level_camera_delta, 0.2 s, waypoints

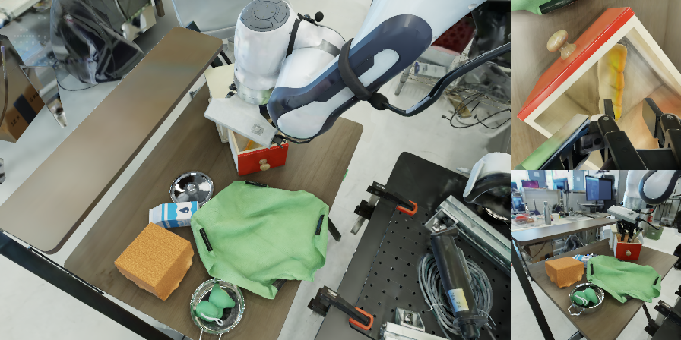R -6 652 536, -6 98 19, -90 -13 42, 35. Camera 730, 0 84 55, 100 0 0

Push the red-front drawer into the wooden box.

R509466481499497497500
